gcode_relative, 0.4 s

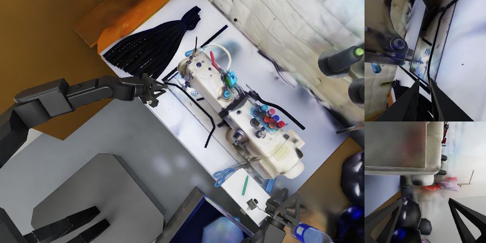R 648 -417 179, 94 32 12, -13 1 99, 99. L 604 163 77, 74 -40 -53, -65 -26 -71, 22. Camera 437 -128 980, 14 15 -98, 74 -67 0

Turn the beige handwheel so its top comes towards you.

T1 G91 G1 X0.6 Y0.3 Z0.2 A0.0 B0.0 C0.0 S100.0
T2 G91 G1 X0.0 Y0.0 Z0.0 A0.0 B0.0 C0.0 S21.7
